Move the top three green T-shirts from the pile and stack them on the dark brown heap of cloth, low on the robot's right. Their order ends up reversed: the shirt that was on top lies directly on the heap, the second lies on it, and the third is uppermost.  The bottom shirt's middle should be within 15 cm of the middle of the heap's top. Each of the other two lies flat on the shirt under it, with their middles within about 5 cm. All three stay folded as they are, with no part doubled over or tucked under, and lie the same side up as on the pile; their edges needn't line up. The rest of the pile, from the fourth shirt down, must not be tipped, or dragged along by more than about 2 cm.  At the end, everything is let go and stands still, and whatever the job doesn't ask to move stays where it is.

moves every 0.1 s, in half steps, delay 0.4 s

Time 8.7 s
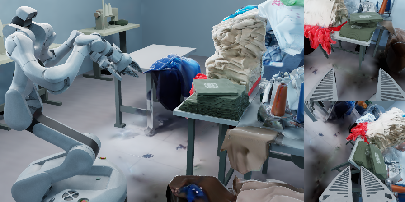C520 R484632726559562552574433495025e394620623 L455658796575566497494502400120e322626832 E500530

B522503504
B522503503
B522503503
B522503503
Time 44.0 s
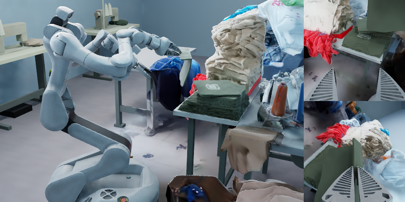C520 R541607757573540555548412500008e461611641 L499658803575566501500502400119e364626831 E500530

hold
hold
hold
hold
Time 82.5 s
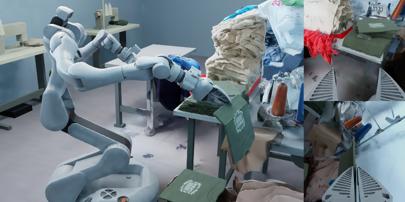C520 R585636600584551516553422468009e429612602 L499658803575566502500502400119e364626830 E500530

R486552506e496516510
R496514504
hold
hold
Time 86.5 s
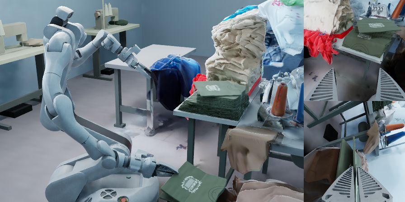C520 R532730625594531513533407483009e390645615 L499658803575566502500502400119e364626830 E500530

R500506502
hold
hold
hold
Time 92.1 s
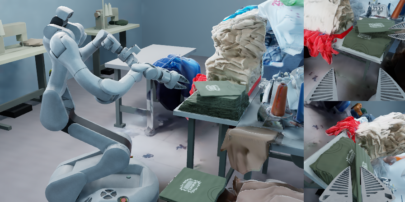C520 R554658758568542560550414503025e441637641 L499658803575566502500502400119e364626830 E500530

R504500496
R502500496
hold
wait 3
R522516514502500486513
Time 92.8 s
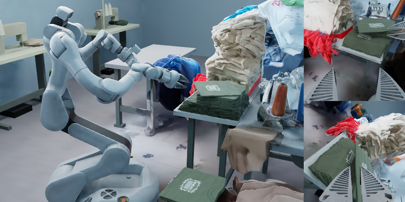C520 R554657759568542560550413504025e441637642 L499658803575566502500502400119e364626830 E500530

R544530527502500472513
R522538526500498482508
R524528528502498482506
R540522535502498472505
R546528535502498476500
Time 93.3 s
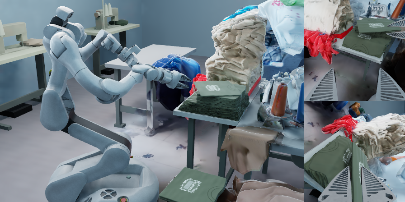C520 R558657759572536559543410503034e441638644 L499658803575566502500502400119e364626830 E500530

R544518531502496484500
R536506524500498488500
R516488516500498492495
R500476512500498494495
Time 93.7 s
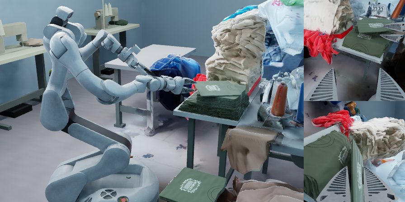C520 R566662764577523559527404502041e440641650 L499658803575566502500502400119e364626830 E500530

R496472508500498496487
R498474504500498500491
R500480502500500502470
R502480500502500504475
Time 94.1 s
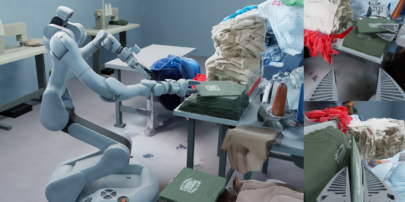C520 R572663767579517560520402502038e442640657 L499658803575566502500502400119e364626830 E500530

R504478500502500506492
R506470500500500508492
R504476502500500506492
R502486502
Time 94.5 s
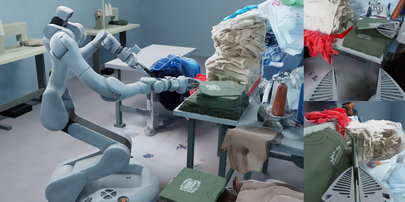C520 R572659768578517560519402503009e443639656 L499658803575566502500502400119e364626830 E500530

hold
hold
hold
hold
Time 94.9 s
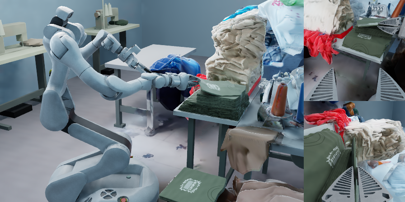C520 R573655768577520560523403503009e444638655 L499658803575566502500502400119e364626830 E500530

hold
hold
hold
R496454500500500514492
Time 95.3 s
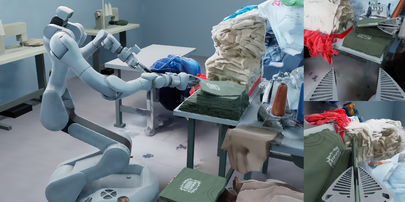C520 R573655768577521560524403503009e445637655 L499658803575566502500502400119e364626830 E500530

R492408500498500528492
R480372500500500524492
R468374498500500518492
R452386493498500512492
R446388487498500508492
R444394473500500506492
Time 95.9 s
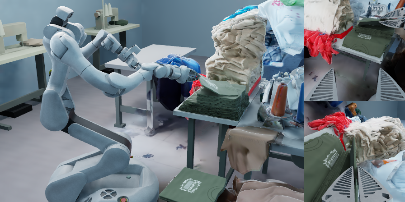C520 R571645768574531560536407503009e449633654 L499658803575566502500502400119e364626830 E500530

R447398461500500504492
R453410443
R461414431
R481452452
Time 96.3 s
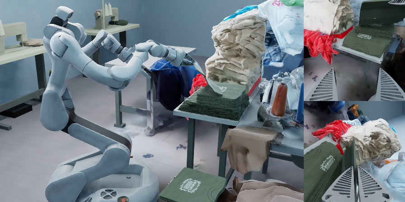C520 R560620765570538560546411504009e455623649 L499658803575566502500502400119e364626830 E500530

R496484482
hold
hold
hold
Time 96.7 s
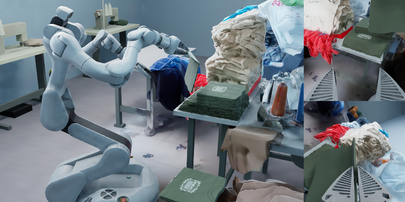C520 R552605755570539560546411504009e457618643 L499658803575566502500502400119e364626830 E500530

hold
hold
hold
hold
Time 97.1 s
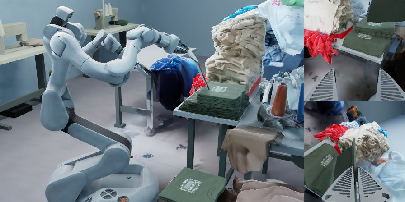C520 R552604754570539560546411504009e457617641 L499658803575566502500502400119e364626830 E500530

hold
hold
hold
hold
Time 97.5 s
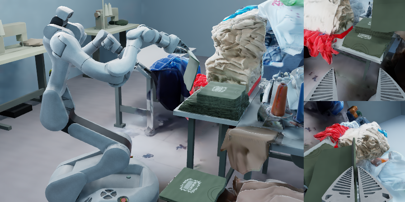C520 R552604754570539560546411504009e457617641 L499658803575566502500502400119e364626830 E500530

hold
hold
hold
hold
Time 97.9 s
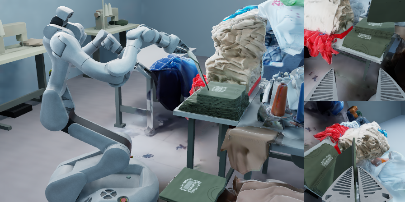C520 R552604754570539560546411504009e457617641 L499658803575566502500502400119e364626830 E500530

hold
hold
hold
hold
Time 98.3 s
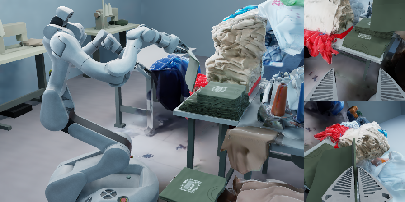C520 R552605754570539560546411504009e457617641 L499658803575566502500502400119e364626830 E500530

hold
hold
hold
hold
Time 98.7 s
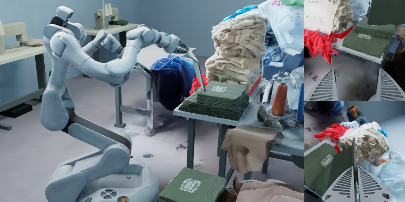C520 R552605754570539560546411504009e457617641 L499658803575566502500502400119e364626830 E500530

hold
hold
hold
hold
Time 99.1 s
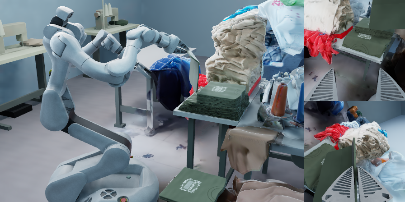C520 R552605754570539560546411504009e457617641 L499658803575566502500502400119e364626830 E500530

R510496494e498502500
R536484474504504498492e496506500
R573468443508510492492e494512500
R605466409508516492492e490518500
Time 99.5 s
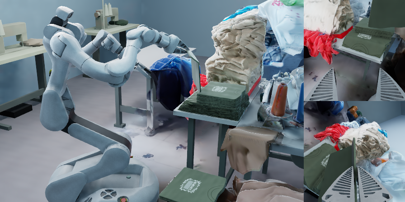C520 R552605754570539560546411504009e457618641 L499658803575566502500502400119e364626830 E500530

R628474370506520492492e488520500
R640490332506524492492e484524496
R641520292504526496492e480528494
R633556254502530500492e476530490
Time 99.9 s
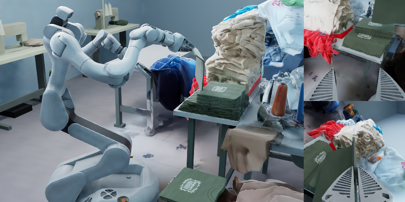C520 R562599746574534558543410498009e457619641 L499658803575566502500502400119e364626830 E500530

R608600231500530506492e474532488
R576642221498528512492e470532484
R540680219498526518492e468532482
R512630340498514514492e478522488
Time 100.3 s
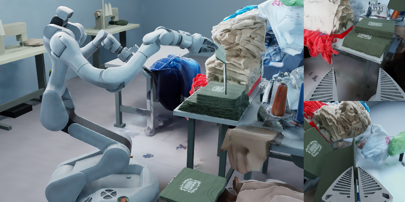C520 R590594708585527544536408487009e454622640 L499658803575566502500502400119e364626830 E500530

R488644350500512516492e476522488
R463674311500514518492e472524482
R466646362500510516492e476520486
R449648393502506516492e476518488
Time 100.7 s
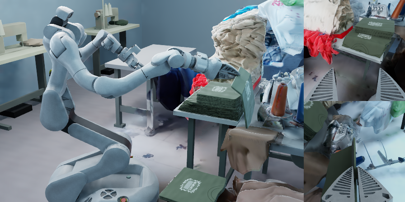C520 R605617654591533526539410480009e449627637 L499658803575566501500502400119e364626830 E500530

R426664371506508518492e472518484
R404700369506508524492e468522480
R407668413506504520492e472518484
R423622441506502514492e478514488
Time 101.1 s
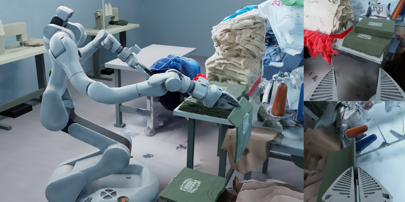C520 R600643624589541519545414476009e444631634 L499658803575566501500502400119e364626831 E500530

R450578473504500508492e486510494
R478536492e492506498
R492512502
R496506504
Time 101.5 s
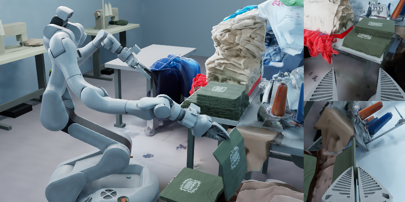C520 R584674601584551516554421470009e440633631 L498658803575566502500502400119e364626830 E500530

R498504504
R498502504
R498502504
R498502504
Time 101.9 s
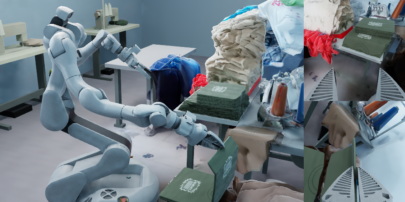C520 R580681598583553517556423469009e439634630 L498658803575566502500502400119e364626830 E500530

hold
hold
hold
hold
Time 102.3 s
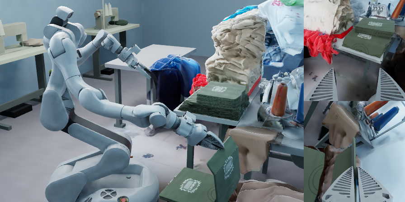C520 R580681598583553517556423469009e438634630 L498658803575566502500502400119e364626830 E500530

R486524508500502498492
R472550516
R466562514500504500492
R458556517498504498492
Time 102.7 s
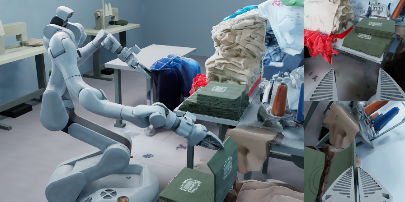C520 R580681599583553517556423469009e438635631 L498658803575566502500502400119e364626830 E500530

R450552521496502496492
R442558525496502498492
R438554525496502498492
R436546527496502494492
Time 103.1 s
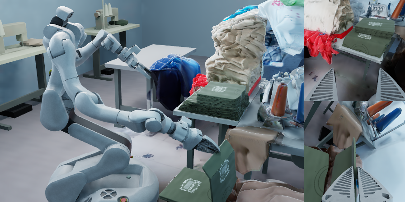C520 R575688602584551516554421469009e431641633 L498658803575566502500502400119e364626830 E500530

R434546527494502494492
R456534517
R456534515496502498492
R450534517496502494492
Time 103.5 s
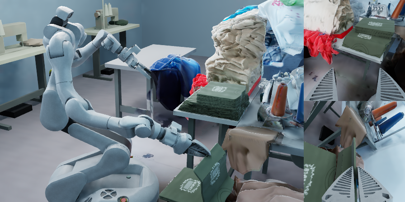C520 R566695608587548515550418471009e418650637 L498658803575566502500502400119e364626830 E500530

R438548525496502494492
R438552527494500494492
R440554527494500494492
R442558529494500494492
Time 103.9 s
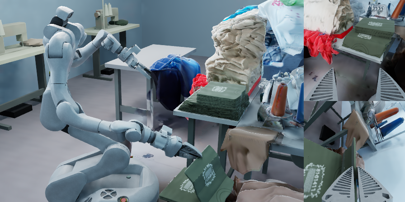C520 R557701613589544513546415473009e406655641 L498658803575566502500502400119e364626830 E500530

R464540522
R466544520498500496492
R464552520494500492492
R454568525494500494492
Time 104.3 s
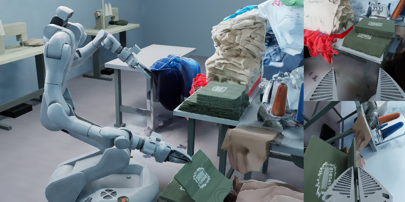C520 R546709617591539511541412476009e394658645 L498658803575566502500502400119e364626830 E500530

R468550516
R474542512498500498492
R478536510496498496492
R478540512
